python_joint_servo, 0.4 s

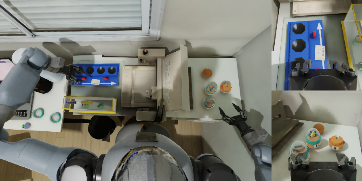R joints -140 50 76 110 51 6 -29, 263 -474 82, 82 23 -52, 26 -96 -1, 82. L joints 142 16 -96 -81 -30 -5 73, 433 375 100, -2 -43 -90, -100 8 -1, 49. Camera 145 9 1002, 22 5 -97, 1 -100 -5
right.servo_j([-2.438, 0.867, 1.320, 1.922, 0.882, 0.111, -0.509])
right.gripper.move(0.082)
left.servo_j([2.478, 0.288, -1.669, -1.421, -0.519, -0.090, 1.270])
left.gripper.move(0.049)

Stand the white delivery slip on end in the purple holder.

right.servo_j([-2.415, 0.876, 1.271, 1.884, 0.854, 0.162, -0.509])
right.gripper.move(0.081)
left.servo_j([2.511, 0.319, -1.656, -1.397, -0.513, -0.120, 1.245])
left.gripper.move(0.048)
